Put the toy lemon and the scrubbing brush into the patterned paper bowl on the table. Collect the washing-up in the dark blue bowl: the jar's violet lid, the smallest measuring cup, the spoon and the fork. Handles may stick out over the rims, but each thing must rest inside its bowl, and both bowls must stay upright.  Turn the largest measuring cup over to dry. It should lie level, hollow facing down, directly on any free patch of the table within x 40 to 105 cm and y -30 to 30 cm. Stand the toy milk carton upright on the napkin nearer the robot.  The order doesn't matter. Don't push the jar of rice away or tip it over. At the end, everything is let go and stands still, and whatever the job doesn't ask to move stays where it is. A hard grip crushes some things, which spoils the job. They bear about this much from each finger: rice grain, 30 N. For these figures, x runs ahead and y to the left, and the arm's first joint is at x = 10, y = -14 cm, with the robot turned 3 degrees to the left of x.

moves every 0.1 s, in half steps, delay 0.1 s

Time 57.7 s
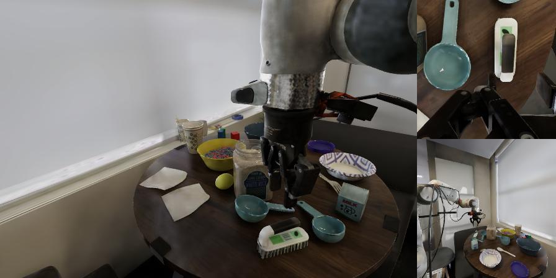C524 R529566327501600499522499403050e646484306

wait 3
R502524500
R504550499500498500500
R504572499
R502586502
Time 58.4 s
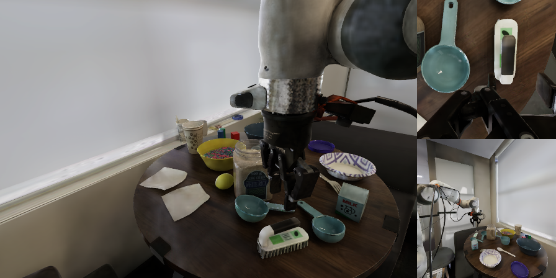C524 R529570327502600499523498403050e645485307

R502586502
R502580502
R502566500503500506500
R502552500503500506500
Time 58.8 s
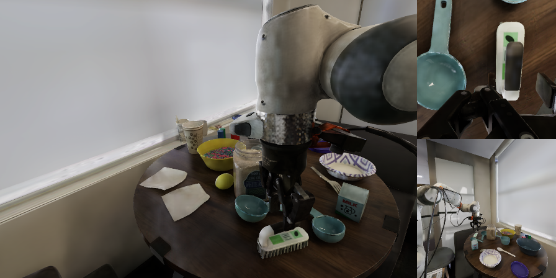C524 R529580327503600499524498403050e643485308

R502538500503500506500
R500530500501500506500
R500520502501502506500
R500514502501502506500
